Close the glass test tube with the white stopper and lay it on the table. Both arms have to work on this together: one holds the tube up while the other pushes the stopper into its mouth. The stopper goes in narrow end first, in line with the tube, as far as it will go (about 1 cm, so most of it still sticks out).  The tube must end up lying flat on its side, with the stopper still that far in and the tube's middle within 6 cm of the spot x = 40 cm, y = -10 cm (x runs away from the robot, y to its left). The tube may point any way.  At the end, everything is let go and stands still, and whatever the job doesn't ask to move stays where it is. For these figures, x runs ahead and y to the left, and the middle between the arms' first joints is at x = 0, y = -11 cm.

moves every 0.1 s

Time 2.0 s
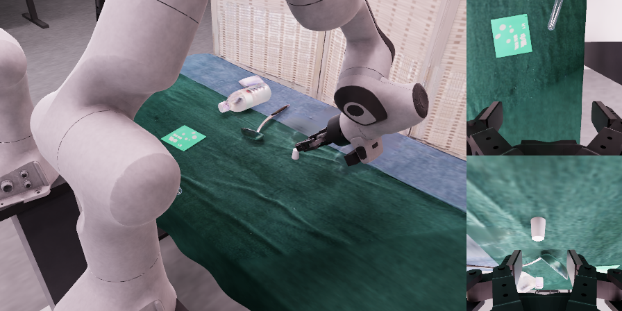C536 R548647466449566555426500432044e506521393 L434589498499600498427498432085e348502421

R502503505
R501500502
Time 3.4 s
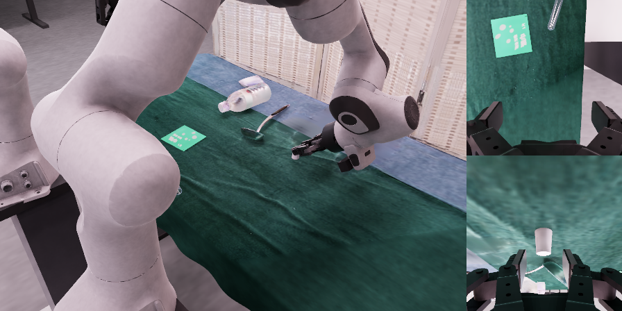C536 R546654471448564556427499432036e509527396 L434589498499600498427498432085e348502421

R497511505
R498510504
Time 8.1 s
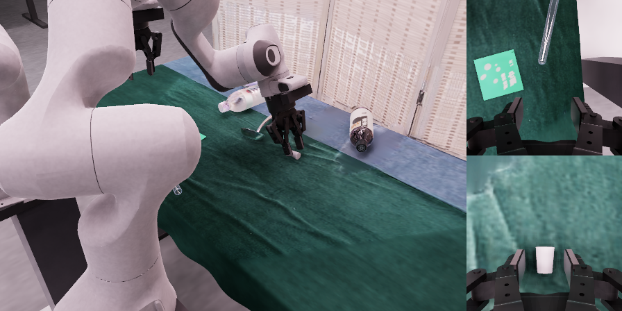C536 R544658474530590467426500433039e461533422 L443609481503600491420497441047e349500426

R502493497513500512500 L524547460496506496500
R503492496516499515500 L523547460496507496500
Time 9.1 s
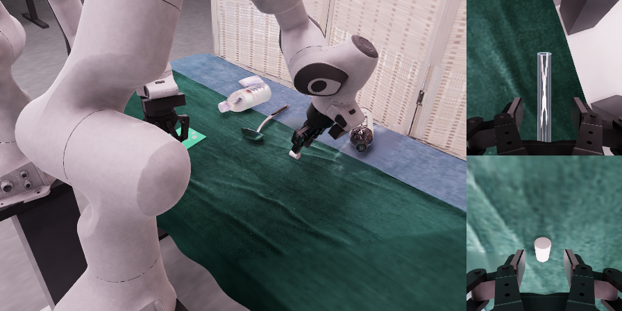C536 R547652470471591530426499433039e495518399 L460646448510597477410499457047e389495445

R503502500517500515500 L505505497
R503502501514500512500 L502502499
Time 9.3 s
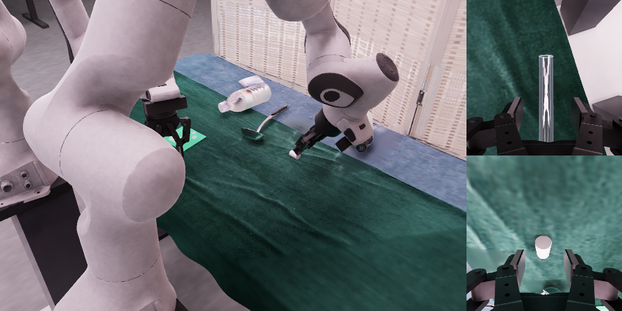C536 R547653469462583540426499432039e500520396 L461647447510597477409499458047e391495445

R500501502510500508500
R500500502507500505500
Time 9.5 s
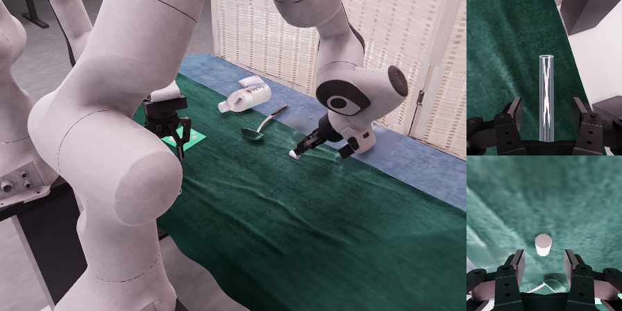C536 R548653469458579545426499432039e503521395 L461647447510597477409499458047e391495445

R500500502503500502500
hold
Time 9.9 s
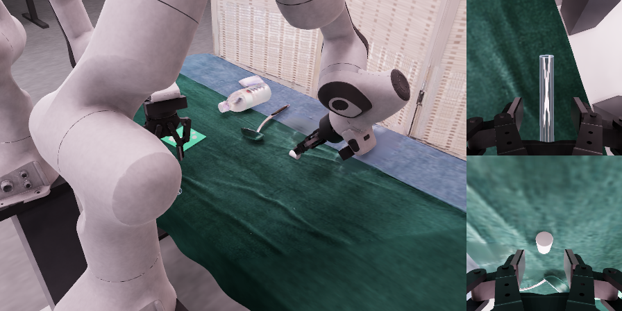C536 R547653470457577547426500432039e504521395 L461647448510597477409500458047e391495445

hold
hold
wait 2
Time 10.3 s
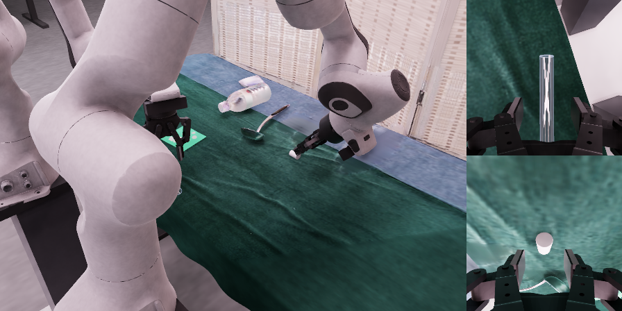C536 R547653470457577547426500432039e504521395 L461647448510597477409500458047e391495445

R499503501 L500503499500500500489
R499505502 L500507499500500500489
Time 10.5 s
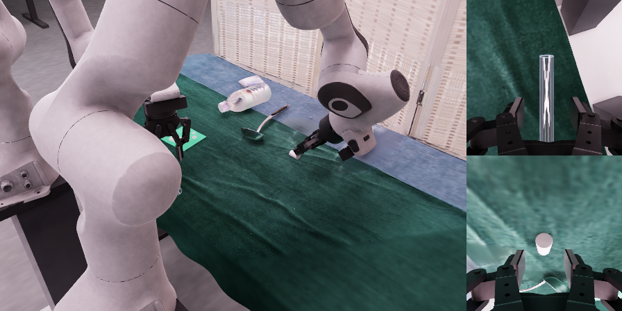C536 R547654470457577546426499432039e504522395 L461648448511597477409500458040e392496445

R498508503500501500500 L501515498500500500491
R498508504 L502518498
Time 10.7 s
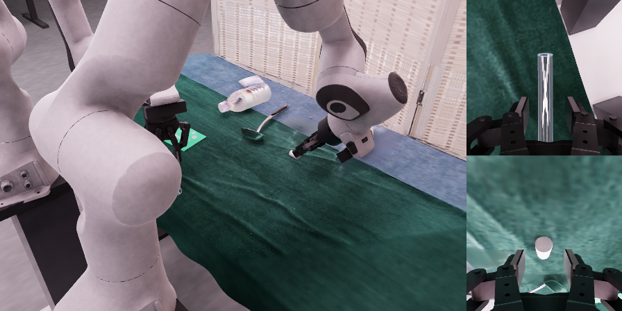C536 R547655470457577546426499433039e505523396 L461651447510597477409500458036e396497445

R499505503 L503513499
R499504503501501500500 L502509499
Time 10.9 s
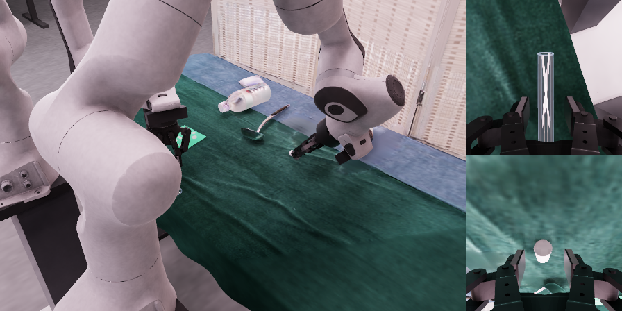C536 R546656471457577546426499433039e505523396 L461653447510597477409499458036e400498445

R500504503 L501508499
R498506503 L500511499
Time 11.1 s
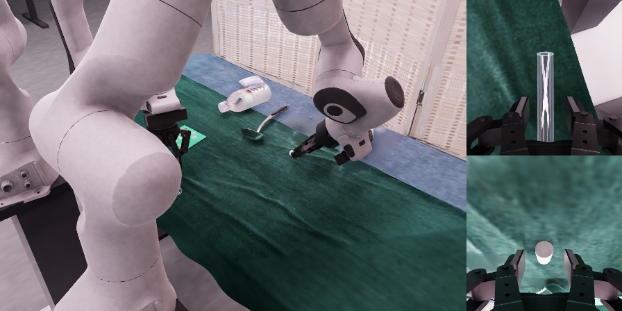C536 R546658471457577547425499433039e505524397 L461655447511597477409500458036e402498445

R499505502 L502510500
R500503503 L503507500
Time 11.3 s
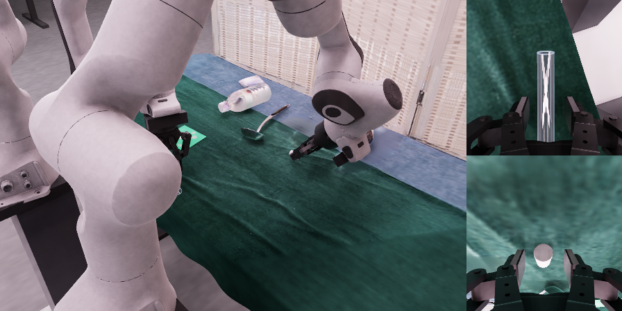C536 R546658471457577547425499433039e505524397 L461657447511597477409500458036e404499445

R500503502 L501507500
R499504502 L501508500
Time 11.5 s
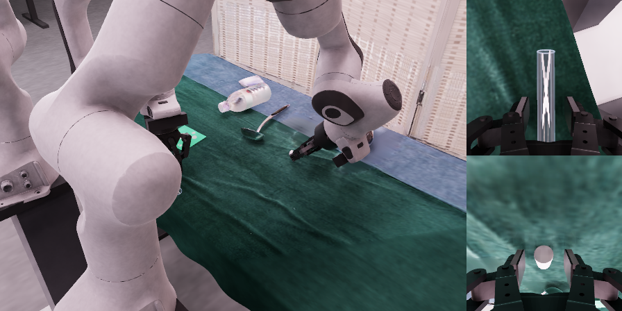C536 R546659471457577547425499433039e505525397 L461658447511597477409500458036e405500445

R500503502 L501506500
R500501502 L502504500
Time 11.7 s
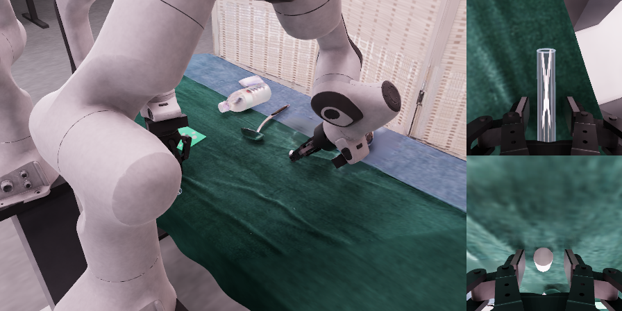C536 R545660472457577547425499433039e506525397 L461659447511597477409500458036e407501445

R500500502500501500461 L501502499500500500464
R500501501500501500461 L501502499500500500464
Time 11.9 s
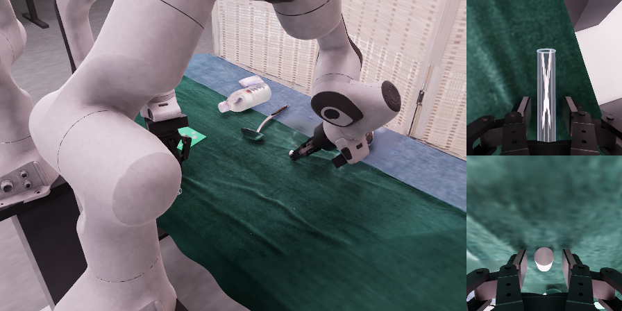C536 R546660472457577547425499434031e506525398 L461659447511597477409500458028e408501445

R500501501500500500465 L501502500500500500467
R500500501501500500474 L501501500500500500477
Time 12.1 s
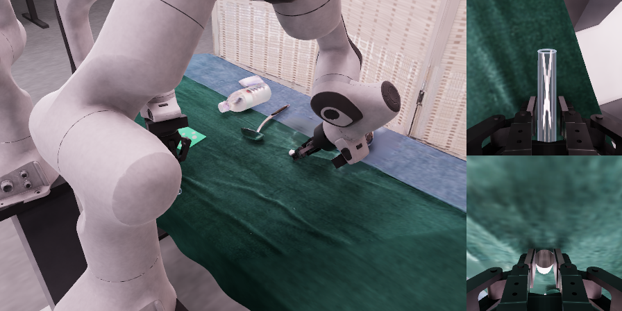C536 R546660472457577547425499434018e506525398 L461659447511597477409500457019e408501445

R500500501501500500482 L501501500500500500481
R500500500500500500483 L501501500500500500481
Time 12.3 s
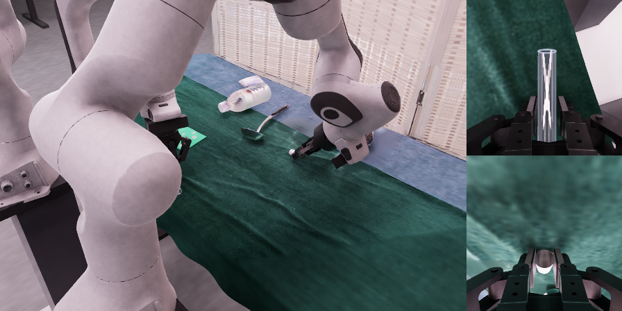C536 R546660472458577548425500434017e506525398 L461659447511597477409500457019e408501445

R500500500500500500483 L500501500500500500481
hold
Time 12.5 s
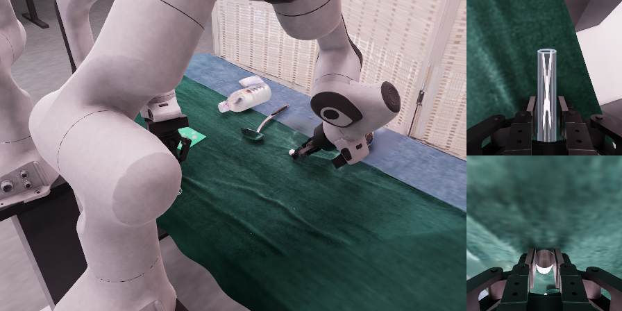C536 R546660472458577548425500434017e506525398 L461659447511597477409500457019e408501445

R499496499 L501497500
R499492498 L502494500
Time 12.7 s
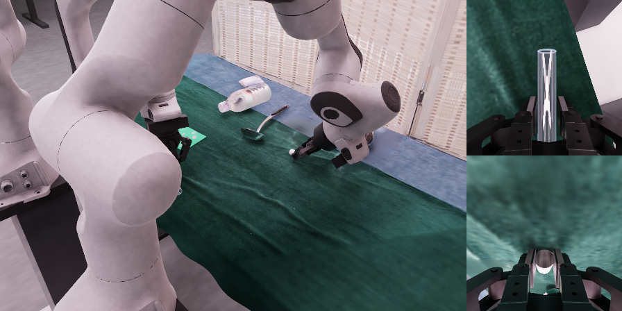C536 R545659472458577548425500434017e505525397 L462659447511597477409500458019e407501445

R496484492 L506485501499499500490
R493479487499500499490 L509479503
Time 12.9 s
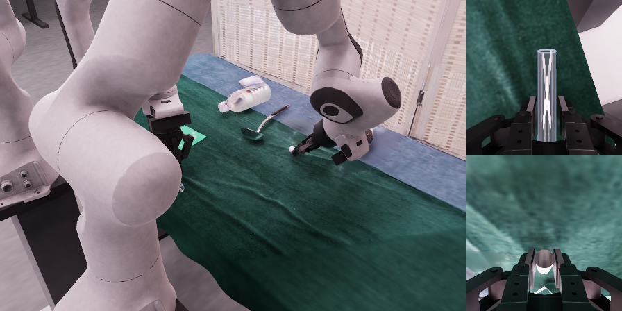C536 R545657471458577548425500434017e505523396 L463657447511597477410500457019e406500445

R488474477497500498490 L518474505496497498490
R484472471496500497490 L525474506495494497490
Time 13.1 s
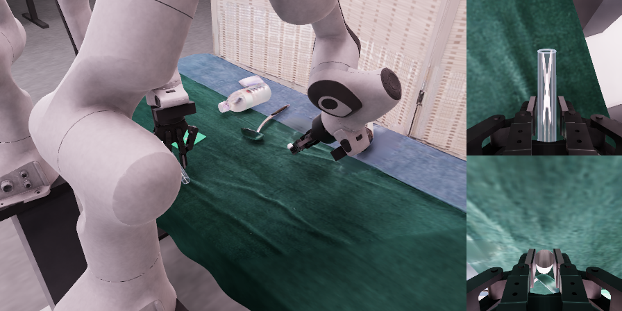C536 R542650466459579546425500434017e500516392 L468651448514596474411501454019e400498446

R479474462495499496490 L536474508492492495490
R477476456495499496490 L542476509491490495490
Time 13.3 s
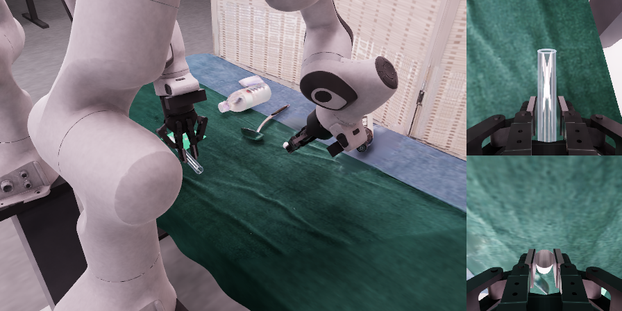C536 R538645458461581543425500433017e494509386 L476645450519593470415501448019e399497447

R476477453494499495490 L546477510490489494490
R476476454494500495490 L546479510490489494490
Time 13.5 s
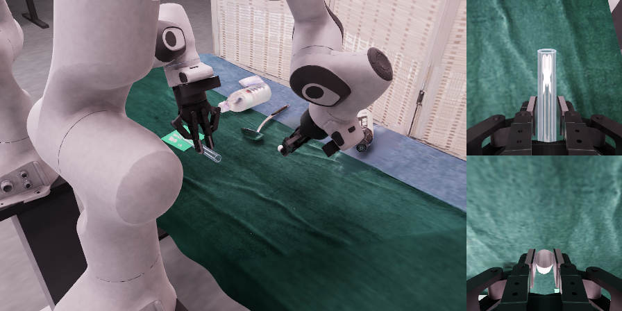C536 R534641450463583541426500433017e489504381 L484642452525591467418501442019e400498448

R475477458494500495490 L539481507491491494490
R475478459495499495490 L534483507492492495490
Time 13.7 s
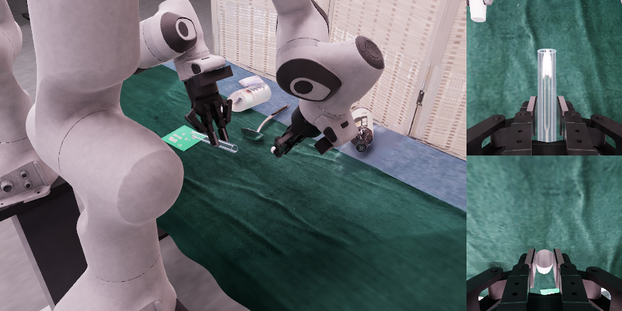C536 R528635439466587537426500433017e479498371 L494637454533587462424500435019e402499449

R478483472496499496490 L522489505495495497490
R478487483497500497490 L515493503497497498490
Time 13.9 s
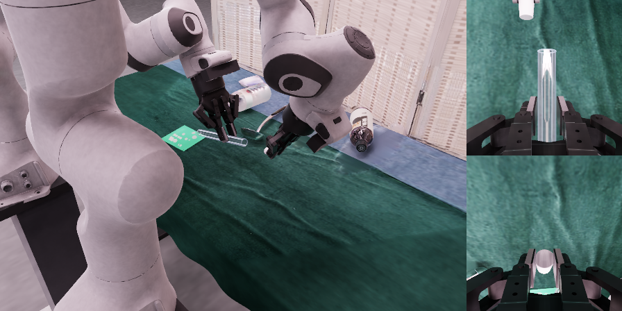C536 R523631434468588534426500432017e473496364 L499635455536585461426500433019e403499450

R482494498498500498490 L506497501
R485498505 L501498500
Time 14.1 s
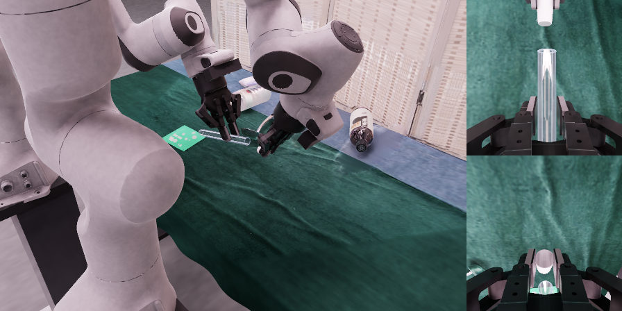C536 R520630434469589533426500432017e470495362 L500634456536584460427500432019e404499450

R491499508
R494500507
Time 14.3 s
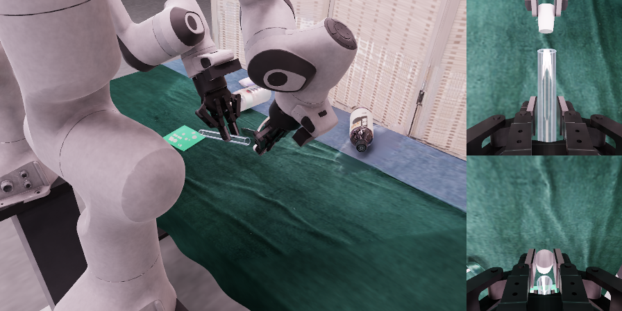C536 R518630436469589533427500432017e469495362 L500634456536584460427500432019e404499450

R498500503
hold
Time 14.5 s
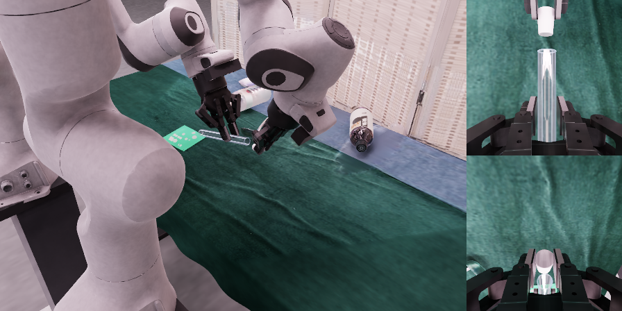C536 R517630436469589533427500432017e469495362 L500634456536584460427500432019e404499450

hold
hold
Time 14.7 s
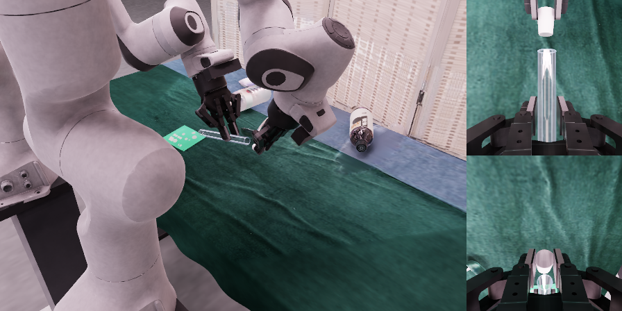C536 R517630436469589533427500432017e469495362 L500634456536584460427500432019e403499450

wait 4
R498499502
R496498503
